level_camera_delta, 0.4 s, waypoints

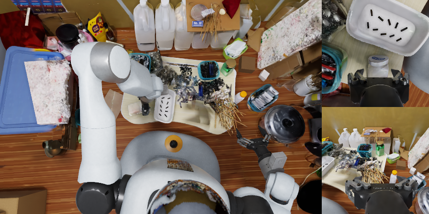R 398 961 137, -12 58 81, 99 2 13, 102. L -106 1097 266, -23 97 -6, 24 0 -97, 84. Camera 1128, 0 97 24, 100 0 0

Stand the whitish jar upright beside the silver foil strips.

R496499504497489498486 L500495499500500500448
